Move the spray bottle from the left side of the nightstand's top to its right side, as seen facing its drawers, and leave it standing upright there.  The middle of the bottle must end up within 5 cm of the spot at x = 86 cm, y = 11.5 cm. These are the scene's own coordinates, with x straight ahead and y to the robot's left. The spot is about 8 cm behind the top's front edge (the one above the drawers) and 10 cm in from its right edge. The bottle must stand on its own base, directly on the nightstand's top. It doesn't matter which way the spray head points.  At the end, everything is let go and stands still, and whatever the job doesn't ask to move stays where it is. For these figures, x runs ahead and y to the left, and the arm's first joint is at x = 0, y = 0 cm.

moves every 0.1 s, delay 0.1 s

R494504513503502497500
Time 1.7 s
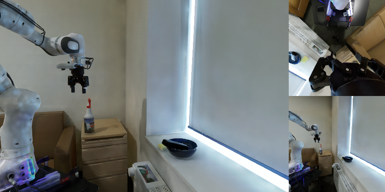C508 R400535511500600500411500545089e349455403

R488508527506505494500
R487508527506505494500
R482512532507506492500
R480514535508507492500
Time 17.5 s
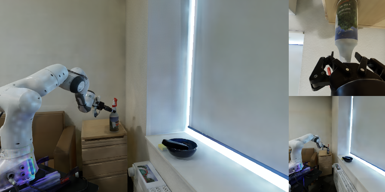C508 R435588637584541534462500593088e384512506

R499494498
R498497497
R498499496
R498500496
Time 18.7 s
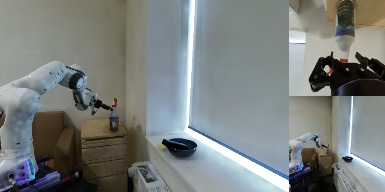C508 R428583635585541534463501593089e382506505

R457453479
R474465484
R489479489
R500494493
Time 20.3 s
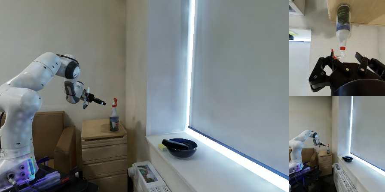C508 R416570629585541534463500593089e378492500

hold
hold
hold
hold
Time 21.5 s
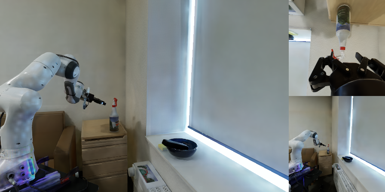C508 R416570629585541534463500593089e378492500

done
